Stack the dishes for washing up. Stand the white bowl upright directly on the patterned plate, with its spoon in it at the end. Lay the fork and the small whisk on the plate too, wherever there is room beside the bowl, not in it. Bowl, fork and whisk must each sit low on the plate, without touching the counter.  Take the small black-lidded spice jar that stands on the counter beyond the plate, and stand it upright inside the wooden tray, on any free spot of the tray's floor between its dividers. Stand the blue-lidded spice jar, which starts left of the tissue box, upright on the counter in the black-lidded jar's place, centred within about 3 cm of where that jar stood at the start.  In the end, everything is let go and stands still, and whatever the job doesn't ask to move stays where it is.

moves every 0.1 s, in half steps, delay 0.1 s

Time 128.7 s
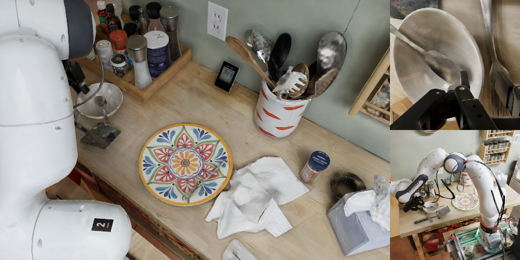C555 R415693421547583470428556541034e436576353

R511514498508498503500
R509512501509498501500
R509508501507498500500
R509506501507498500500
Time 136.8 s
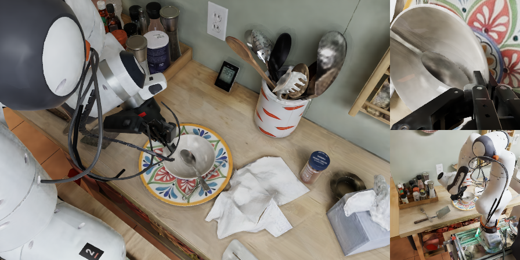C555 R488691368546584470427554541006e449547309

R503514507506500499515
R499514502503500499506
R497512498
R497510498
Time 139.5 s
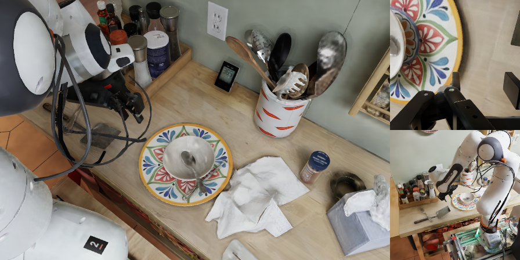C555 R457681389528595488414531541050e443546303

R400502555503488524500
R397506556503488524500
R398510554501490523500
R397512556501490523500
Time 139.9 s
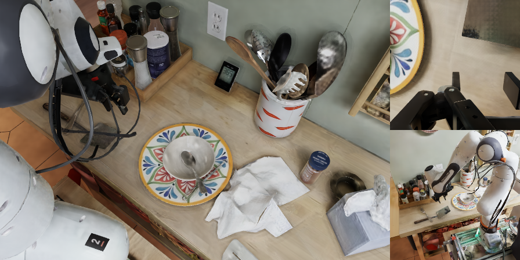C555 R446681395522597493411523538050e443546305

R396512557501490523500
R396512557501490523500
R396512557500490522500
R401512554500490522500
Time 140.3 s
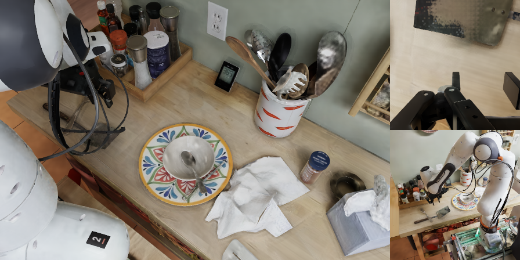C555 R434682402514599497408514536050e443547310

R409512549499490519500
R420512543500490517500
R430510535499492516500
R439508529498492513500
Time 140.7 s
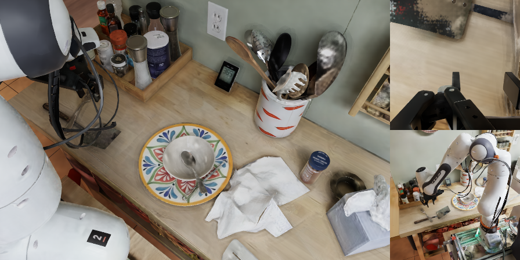C555 R424683409508600499406508534050e443549316

R447506525498492513500
R452504521498494513500
R454504517498494511500
R457502517498494511500
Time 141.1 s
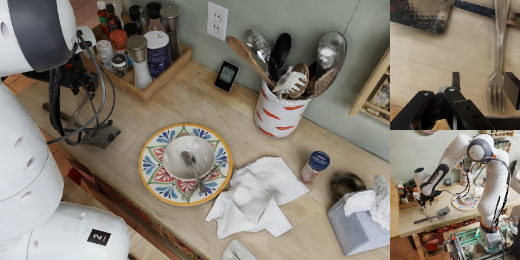C555 R419684412505600501406505533050e443550319

R457502514498494511500
R457502514498494511500
R462502510496494509500
R467502509497494508500
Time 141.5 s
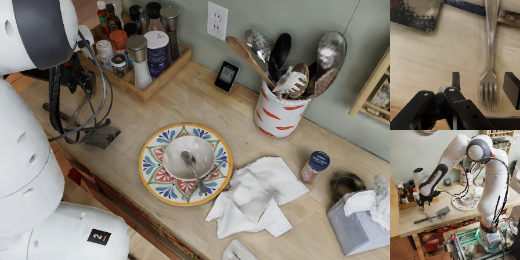C555 R417684413503600501405503532050e443551320

R471502507497494508500
R473502504497496508500
R476502503496496507500
R476502503496496507500
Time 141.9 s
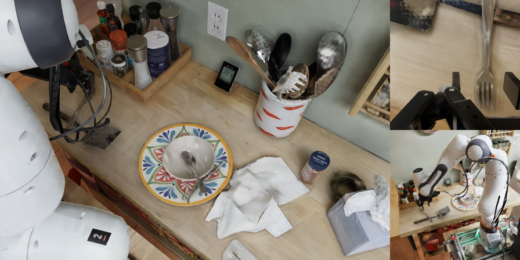C555 R416685414502600501405502532050e443551321

R479500503497496505500
R487500501
R496500499
hold
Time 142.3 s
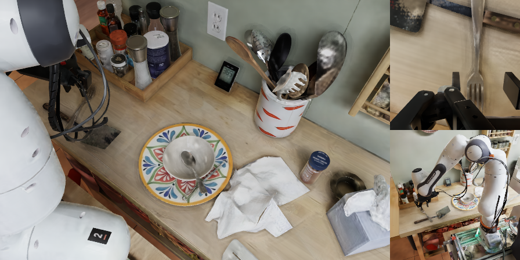C555 R412685415500600501405499530050e443552322

R505498496
R505498496
R505498496
R504498498
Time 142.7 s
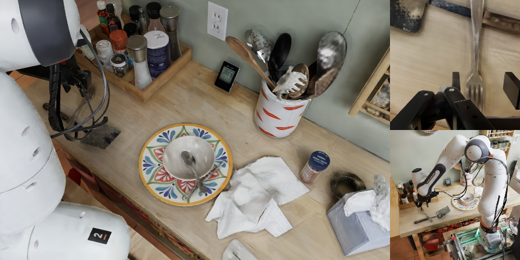C555 R412685415500600500405500530050e443552322

hold
hold
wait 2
R498526503500496500478
R493552507500492500478
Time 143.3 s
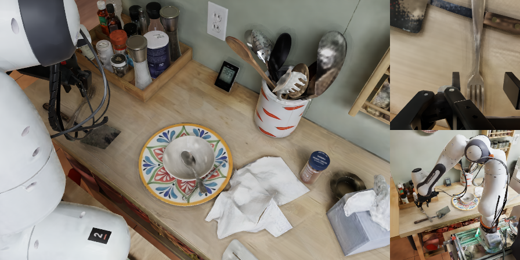C555 R413685414500600500405500530048e443552323

R493578510500492500480
R493594514503494499490
R495588518
R495576518
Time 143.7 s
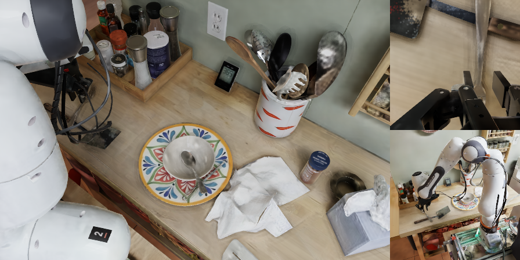C555 R412693413500600498404500526028e443554328

R495554518
R493538517506502499500
R494526515506502499500
R494520515508504498500
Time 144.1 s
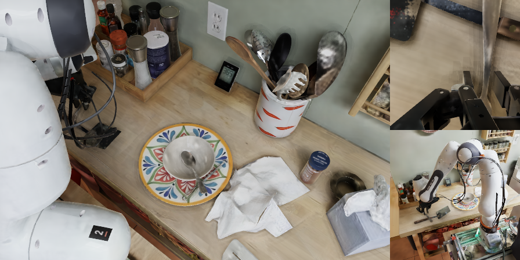C555 R412701414499600497403500525028e444558333

R495514514508504498500
R495512514508504498500
R495510511506504499500
R495510511506504499500
